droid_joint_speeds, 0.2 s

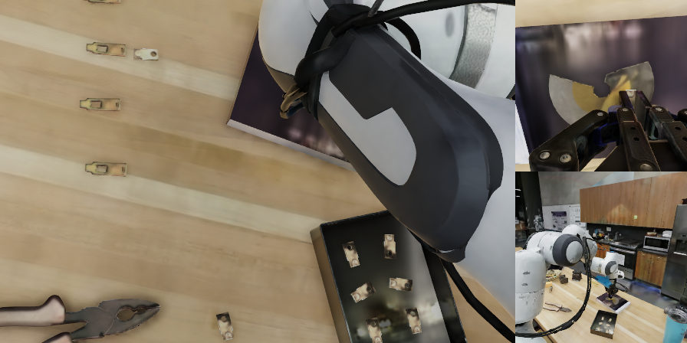R joints -8 14 2 -115 1 131 17, 595 -61 34, 0 1 -100, 41 91 1, 11. Camera 297 206 695, 27 -27 -92, -7 -96 26

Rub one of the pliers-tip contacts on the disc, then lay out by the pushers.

[0.06, -0.10, 0.01, 0.04, -0.01, -0.14, 0.27, 1.00]
